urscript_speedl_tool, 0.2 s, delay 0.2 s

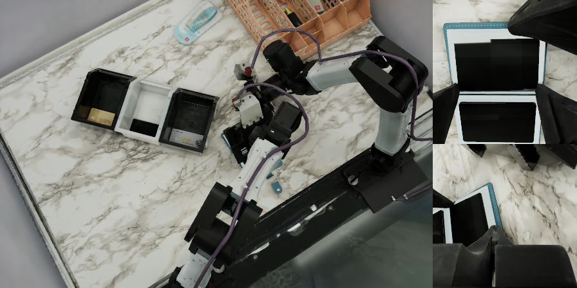R 80 1039 349, -82 35 -45, -25 49 83, 0. L 95 1037 279, -29 85 44, 86 4 50, 84. Camera 1062, 0 97 25, 100 0 0

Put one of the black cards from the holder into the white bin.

speedl(in_tool([0.000, -0.002, 0.000, 0.00, 0.00, 0.00]), a=5) # right
rq_move(255) # right
speedl(in_tool([0.000, 0.002, 0.000, 0.00, 0.00, 0.00]), a=5) # left
rq_move(26) # left
